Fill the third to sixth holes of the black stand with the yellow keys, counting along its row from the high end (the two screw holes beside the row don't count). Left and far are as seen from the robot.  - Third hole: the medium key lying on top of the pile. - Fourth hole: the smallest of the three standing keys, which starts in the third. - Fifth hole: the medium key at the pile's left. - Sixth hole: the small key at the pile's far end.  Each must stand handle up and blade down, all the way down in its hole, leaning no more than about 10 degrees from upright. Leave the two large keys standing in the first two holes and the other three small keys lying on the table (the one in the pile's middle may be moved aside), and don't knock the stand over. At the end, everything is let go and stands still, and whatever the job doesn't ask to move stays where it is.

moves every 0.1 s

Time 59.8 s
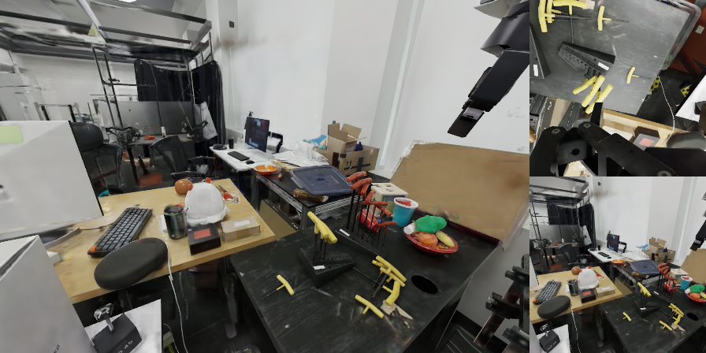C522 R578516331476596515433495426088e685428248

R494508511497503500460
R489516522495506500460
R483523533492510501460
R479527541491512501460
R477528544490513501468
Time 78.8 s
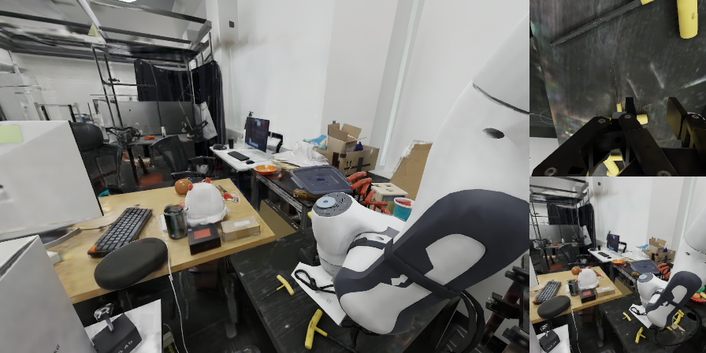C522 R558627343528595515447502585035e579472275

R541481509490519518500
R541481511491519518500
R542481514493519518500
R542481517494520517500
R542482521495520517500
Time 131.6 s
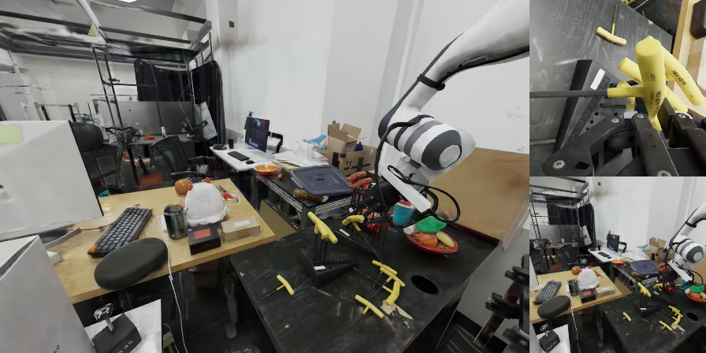C522 R565587380431572508446442561017e631440325

R502520544514512521490
R503521543515513519490
R502522541515514518490
R502522541516515517490
R502523541516515516490
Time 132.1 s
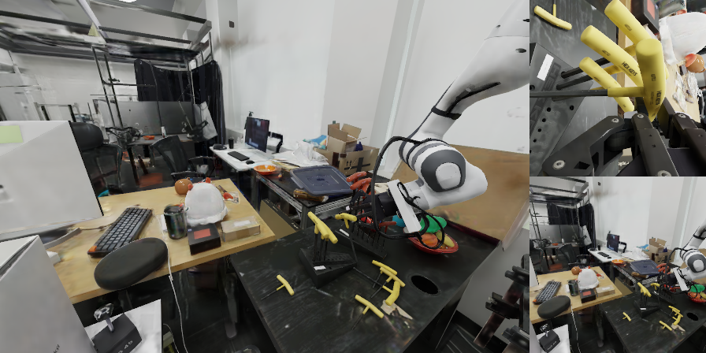C522 R563590391416547528474420554017e636449336

R503524540516515515490
R505522533511512510490
R504523529508511506490
R503522527507509504490
R501520526506509504490
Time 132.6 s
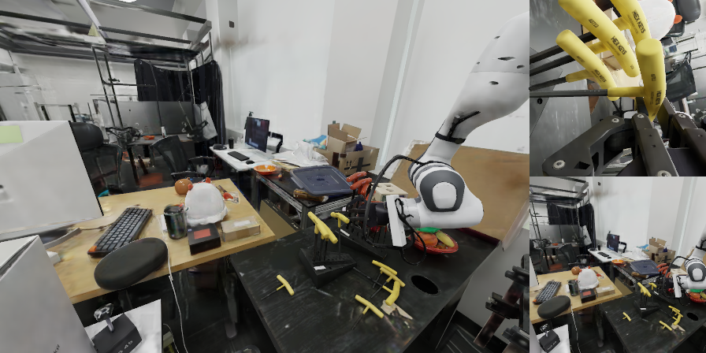C522 R562593398414530542491411546017e637459344

R503518521504507502490
R504520518502506500490
R504520517501505499490
R503520517501505499490
R502520516501505499490
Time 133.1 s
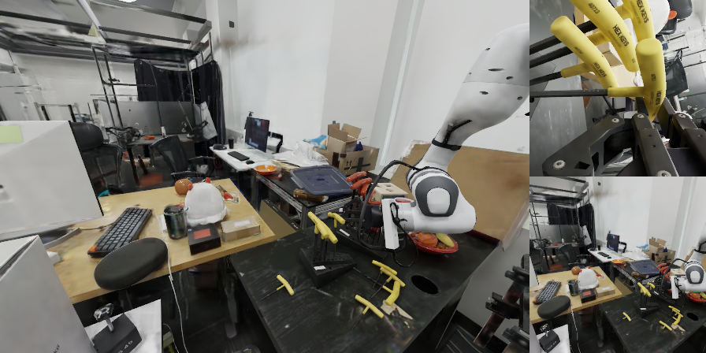C522 R561596401415527544494410544017e637463346

R502522515501504499490
R502520513500504498490
R503518512500504498490
R503516510500504498490
R503515509500504498490
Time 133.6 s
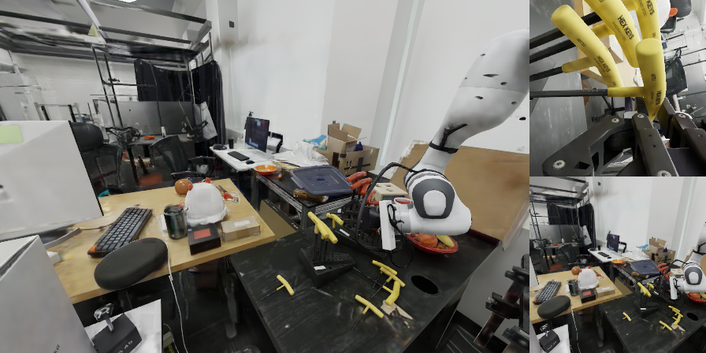C522 R560597402415527545495410543017e637465347

R504514509500504498490
R504514508500504498490
R503513507500503498490
R502510504
R501507503
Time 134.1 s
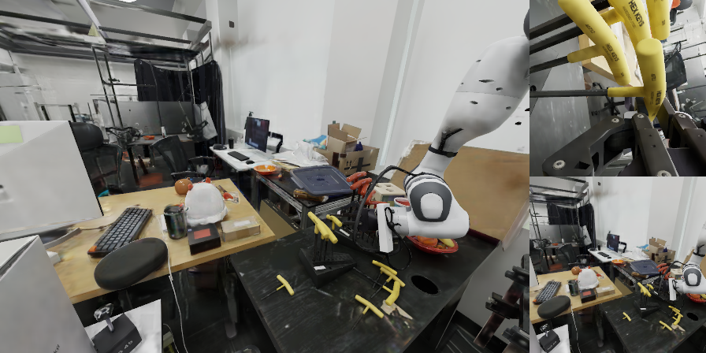C522 R561600404416527548496410543017e636468348

R501503502
hold
hold
R500498499
R500498498
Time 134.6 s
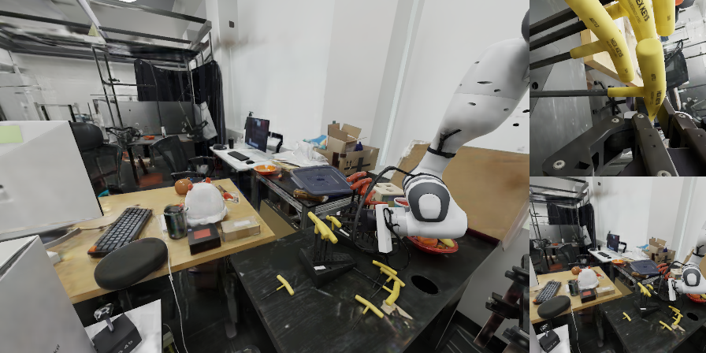C522 R561601405417528548495410543017e636468348

R501498499
R501498499
R501498499
R501498499
R501498499
R500499498
R498499497
R497500497
R497501497
R497502498
R498503499
R498504500
R497505500
R497506501
R497506501
R496507502
R496507503
R496508503
R496508503
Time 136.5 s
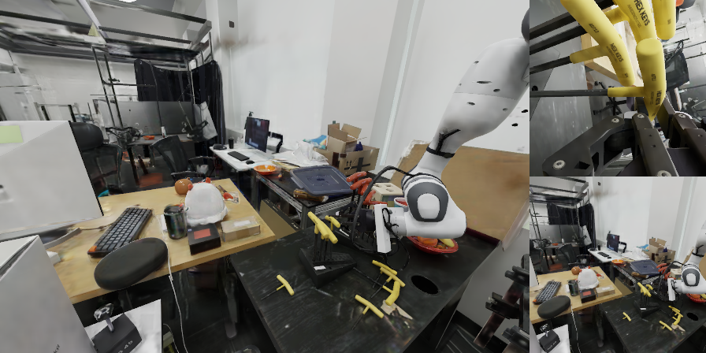C522 R560601405417528548495410544017e636468348

R496509503
R496509503
R497509502
R497509502
R497508502
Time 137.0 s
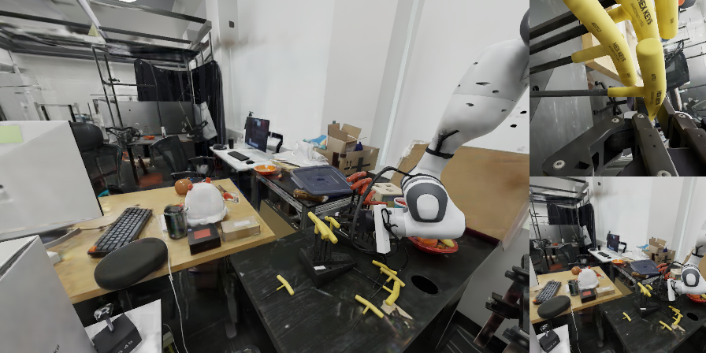C522 R560602405417528548495410544017e636469348

R497508502
R497507502
R497507501
R498505501
R499503501
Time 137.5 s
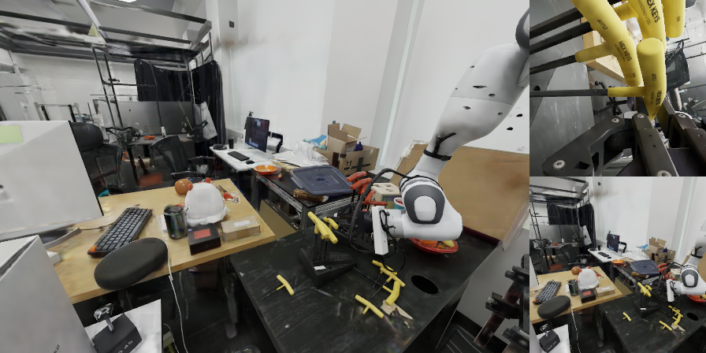C522 R559603405417528548495410544017e635471349

R500502500
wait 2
R501499499
R501498499
R501498499
R501498499
R501498499
R501498499
R501498498501500500490
R502498496503500501490
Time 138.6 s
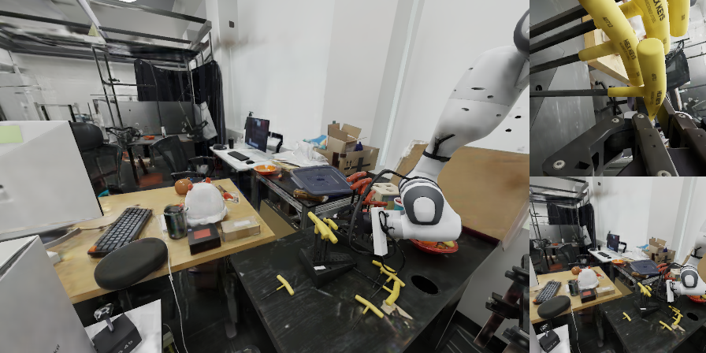C522 R559604405417528548495410543017e635472349

R502497494505500501490
R503496492507500502490
R503497490509501502490
R504498489510501503490
R504500489510501503490
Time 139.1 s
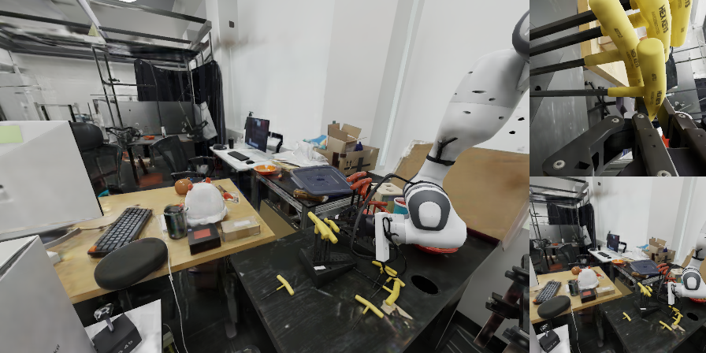C522 R559603402416523550496406535017e635472349

R504501489510501503490
R503503489510501502490
R503503489510501502490
R503503492507501501490
R502503493506501501490
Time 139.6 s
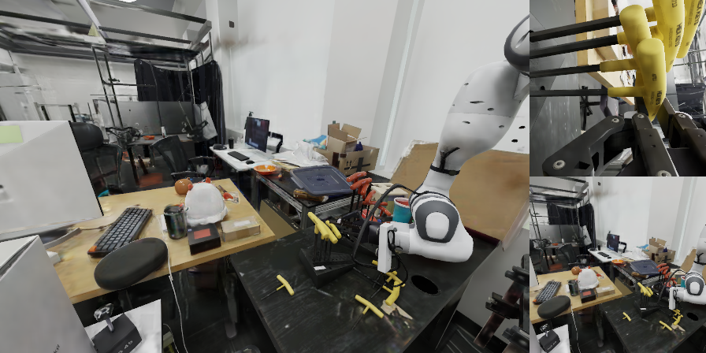C522 R559604399416516551497403525017e635476351

R502504493506501500490
R502504493506501500490
R501505493505501500490
R501505494505501500490
R500505495504501500490
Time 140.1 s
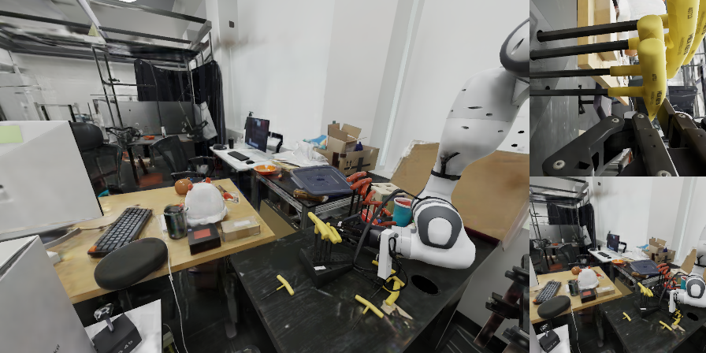C522 R559606397416514552496402519017e635478351

R500504496
R500503497
R501502498
R501501498
hold
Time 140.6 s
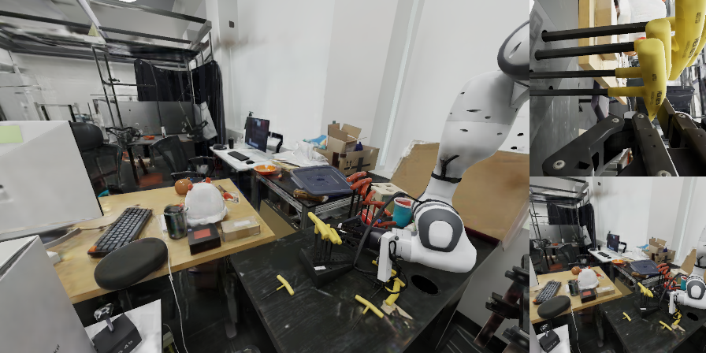C522 R559607396416513553496402517017e634479351

hold
hold
hold
hold
hold
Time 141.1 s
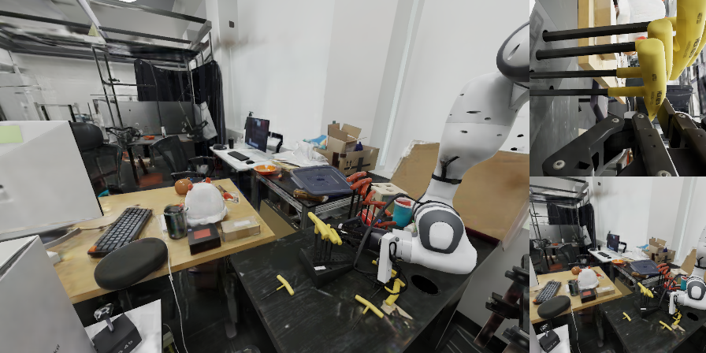C522 R559607396416512553496401517017e634480352

R500500500499500500518
R500500500499500500518
R500500500499500500518
R500500500499500500511
R501499501
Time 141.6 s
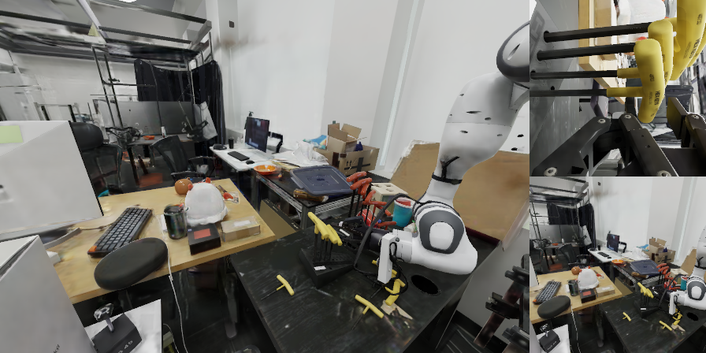C522 R560607396416513553496402517035e635480352

hold
R503499500
R505499500
R510499499
R515499499
R521488496499496496500
R525476492498491492500
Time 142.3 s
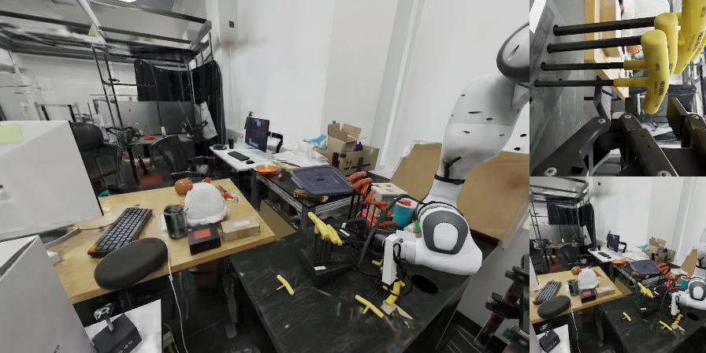C522 R563608395416515552494402517035e635478351

R525462488498485488500
R523451485499481485500
R521446481500479484500
R520447477501477483500
R519453472502476484500
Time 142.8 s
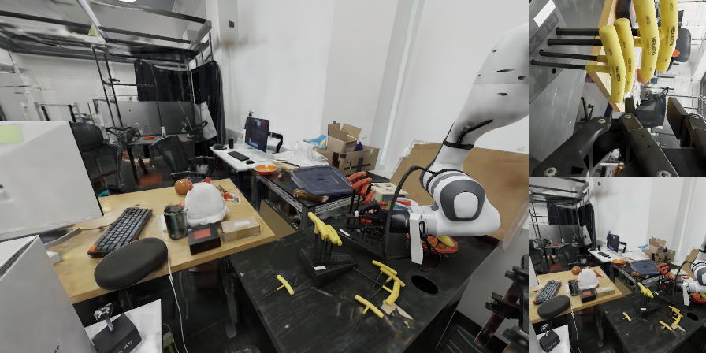C522 R571596391410527535476404513035e638461345

R519458470503476485500
R520465470504476486500
R521471470505476487500
R522476472506476488500
R522480474507476488500
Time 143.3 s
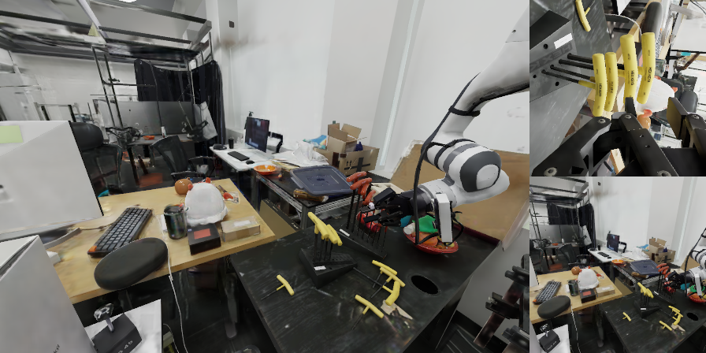C522 R578584381409541506459409494035e640445334

R523485476508476489500
R523488477508476490500
R523493479509476491500
R523496481510475492500
R522500483512475494500
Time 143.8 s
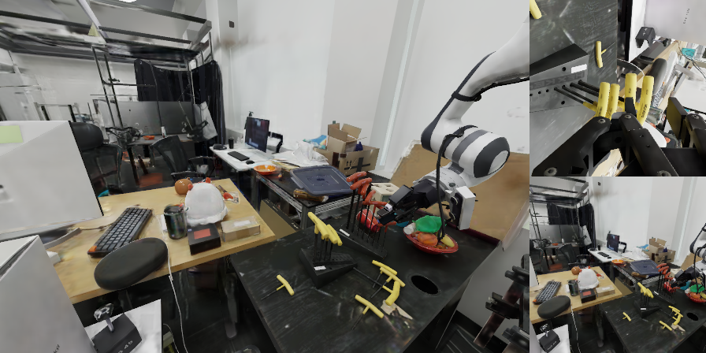C522 R586581373414549485455414475035e641441330

R522503486513474495500
R521507488513474496500
R521509490513473497500
R520513491513473499500
R519516492513473500500
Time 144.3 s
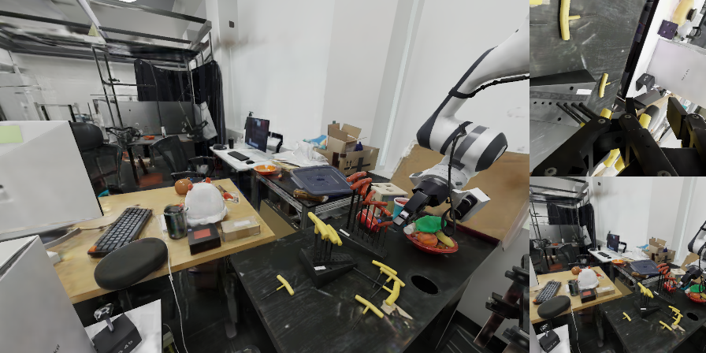C522 R594584366425557467464423448035e641441330

R519521493514473501500
R519525493514473501500
R519528494514473502500
R518530495515473502500
R518533497516474502500
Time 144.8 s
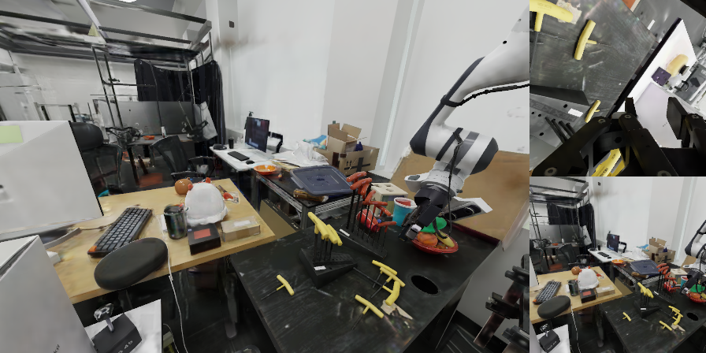C522 R600591361436562455485432428035e639445333

R517534498517474503500
R515535499517475504500
R514536500518475505500
R512537501518476506500
R510538501519476507500
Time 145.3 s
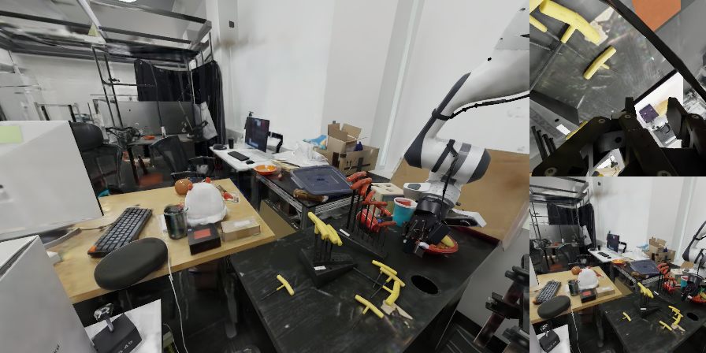C522 R605601359444567452508446416035e637449337

R508538503519477508500
R507538504519478509500
R505537507520479510500
R503537509520481511500
R501536512521483513500
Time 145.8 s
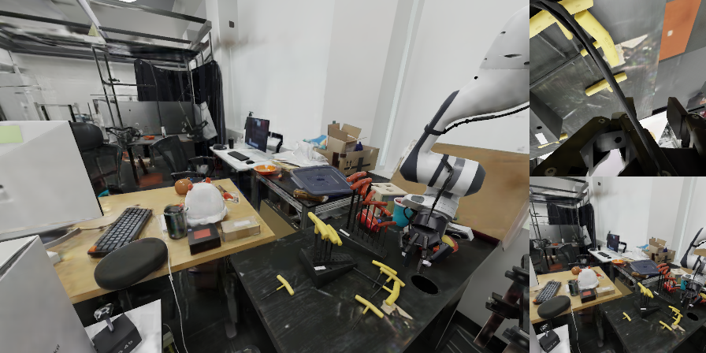C522 R608614358450573453535468412035e636455341

R500535514521484514500
R499535514521485514500e548527524
R498533514520486513500e582532525
R497524513515490512500
R496517512511494510500
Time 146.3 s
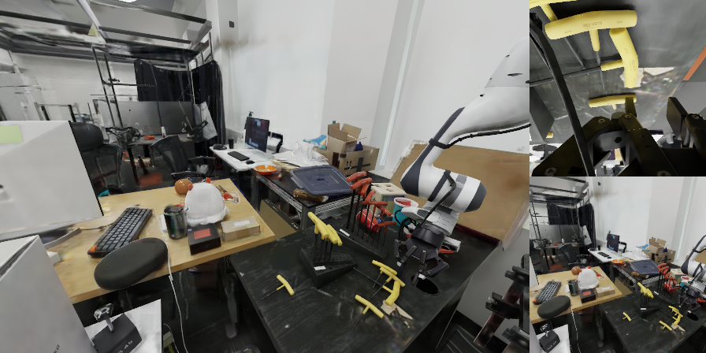C522 R607626359448576460553492416035e650464348

R496514509508496507500e546522509
R492514506506496504500e532521507
R488513504505496503500
R489512503504497502500
R491511504503498502500e521518504
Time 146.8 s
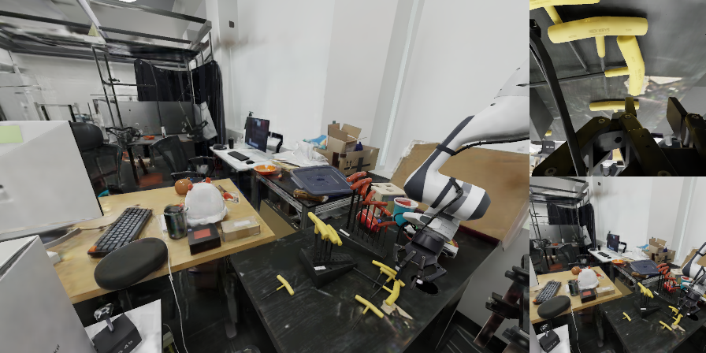C522 R606630358445575463556500417035e662470351

R492510505503498502500e525519504
R494508507503499502500
R497506508502500502500
R498504508
R497503509
